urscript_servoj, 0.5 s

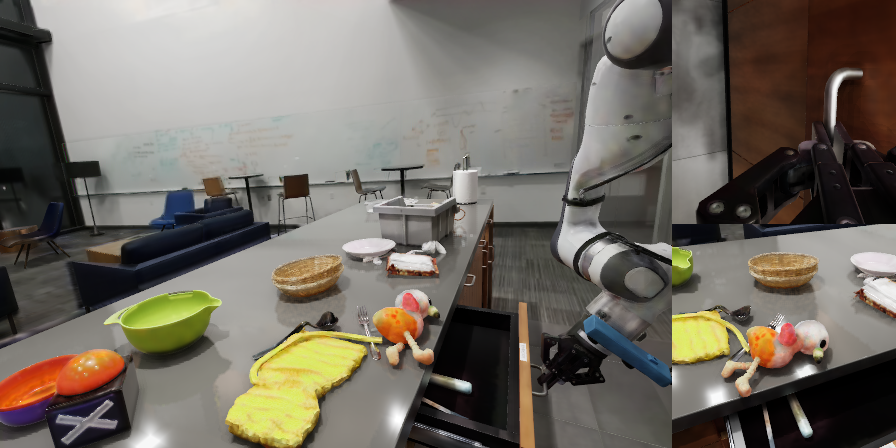R joints 1 23 -19 -152 99 137 -65, 367 -38 -100, 34 49 -80, 63 51 58, 9. Camera -25 573 404, 90 -37 -21, -39 -92 -8
servoj([0.0233, 0.4065, -0.3335, -2.6563, 1.7288, 2.3990, -1.1284])
rq_move(228)

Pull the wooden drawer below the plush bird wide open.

servoj([-0.0945, 0.3847, -0.4645, -2.7382, 1.5617, 2.3434, -1.2211])
rq_move(254)
